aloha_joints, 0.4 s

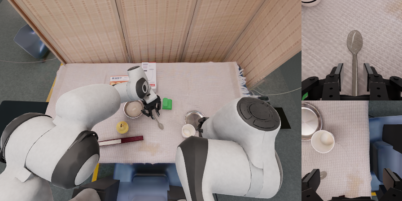R joints 0 -40 0 -153 0 112 44, 326 -249 307, -3 0 -100, -100 -2 3, 85. L joints -19 39 -3 -100 -33 116 95, 498 -64 51, -45 -37 -81, -63 78 0, 28. Camera 242 -72 862, 40 5 -92, 9 -100 -2
[-0.327, 0.689, -0.053, -1.753, -0.572, 2.032, 1.665, 0.33, -0.003, -0.702, 0.006, -2.675, 0.002, 1.948, 0.769, 1.00]

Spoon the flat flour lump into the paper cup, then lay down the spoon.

[-0.327, 0.721, -0.055, -1.752, -0.575, 2.057, 1.679, 0.33, -0.003, -0.702, 0.006, -2.675, 0.002, 1.948, 0.769, 1.00]
